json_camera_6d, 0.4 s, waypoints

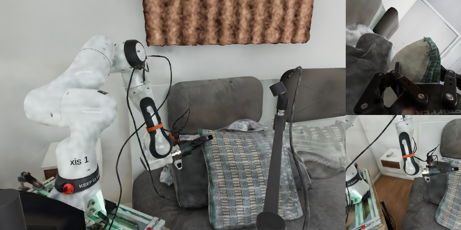R 178 120 1219, 90 -29 32, 20 -38 -90, 75. Camera 830, 0 -94 -33
{"arm": {"position": [0.178, 0.120, 1.219], "rotation": [-0.384, -0.878, 0.286, 0.202, -0.382, -0.902], "gripper": 0.075}}

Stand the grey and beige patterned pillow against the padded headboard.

{"arm": {"position": [0.179, 0.117, 1.210], "rotation": [-0.381, -0.885, 0.268, 0.205, -0.364, -0.909], "gripper": 0.035}}
